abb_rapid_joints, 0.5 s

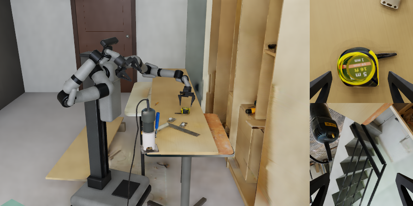R joints 42 77 126 -137 31 -37 -91, 283 -245 396, 77 4 -64, 29 87 40, 89. L joints -9 65 -2 -115 4 21 -82, 452 268 63, 3 -50 -87, -99 -12 3, 76. Camera 908 -1659 795, -32 88 -34, 94 34 0
T_ROB_R: MoveAbsJ [42.3,76.7,125.7,-136.8,31.4,-36.8,-90.8], vmax, fine, tool0;
T_ROB_R: g_MoveTo 89.2;
T_ROB_L: MoveAbsJ [-8.8,64.8,-2.2,-114.7,4.4,20.8,-82.2], vmax, fine, tool0;
T_ROB_L: g_MoveTo 75.7;

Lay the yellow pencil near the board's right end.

T_ROB_R: g_MoveTo 89.1;
T_ROB_L: MoveAbsJ [-26.4,69.6,-18.0,-111.0,-3.0,16.1,-98.6], vmax, fine, tool0;
T_ROB_L: g_MoveTo 76.7;
